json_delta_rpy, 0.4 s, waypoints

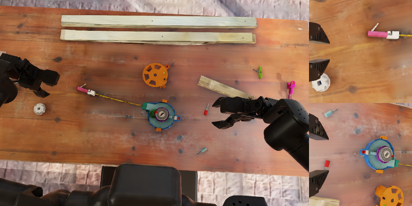R 340 -251 130, 0 42 -91, 100 0 1, 62. L 409 453 86, 2 2 -100, -98 19 -1, 33. Camera 141 -22 1122, 22 2 -97, 7 -100 0

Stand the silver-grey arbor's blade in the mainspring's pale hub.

{"right": {"position": {"x": -1.1, "y": 0.1, "z": -0.3}, "rotation": {"roll": 0.1, "pitch": 0.1, "yaw": 0.0}}, "left": {"position": {"x": 22.3, "y": 111.0, "z": -19.4}, "rotation": {"roll": 10.1, "pitch": -1.2, "yaw": -3.3}}}
